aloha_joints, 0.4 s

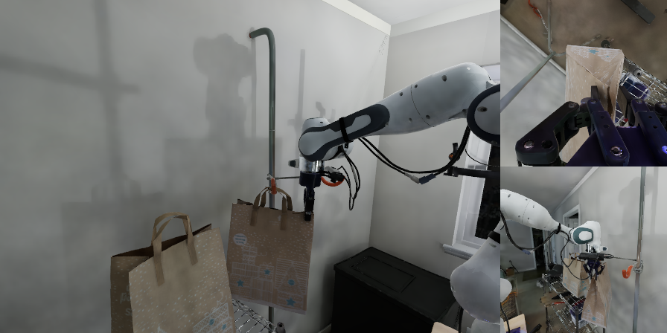R joints -35 -7 24 -121 3 115 -46, 515 -89 277, 1 1 -100, -56 83 0, 28. Camera 79 658 605, 69 -70 -17, -71 -70 1
[-0.611, -0.114, 0.420, -2.105, 0.059, 2.006, -0.798, 0.32]

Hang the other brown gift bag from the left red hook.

[-0.607, -0.121, 0.417, -2.107, 0.061, 1.997, -0.799, 0.00]
